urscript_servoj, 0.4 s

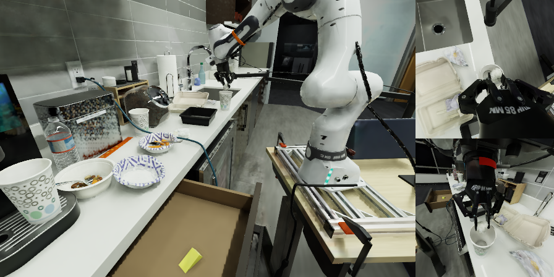R joints -77 20 22 -101 -36 124 -94, 297 -617 154, -24 -34 -91, -83 56 1, 32. Camera 426 613 377, -1 -90 -43, -100 1 0
servoj([-1.3445, 0.3406, 0.3832, -1.7573, -0.6353, 2.1595, -1.6407])
rq_move(163)

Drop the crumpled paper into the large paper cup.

servoj([-1.3340, 0.3523, 0.3749, -1.7597, -0.6509, 2.1850, -1.6274])
rq_move(254)
